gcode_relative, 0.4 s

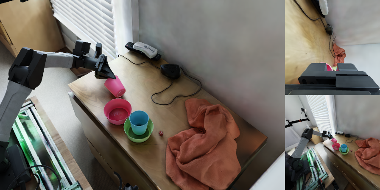R 538 150 71, 72 -67 -19, 5 -23 97, 4. Camera 236 -585 881, 34 55 -76, 85 -53 0

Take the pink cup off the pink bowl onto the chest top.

G91 G1 X0.6 Y-0.1 Z0.1 A0.0 B0.0 C0.0 S0.0
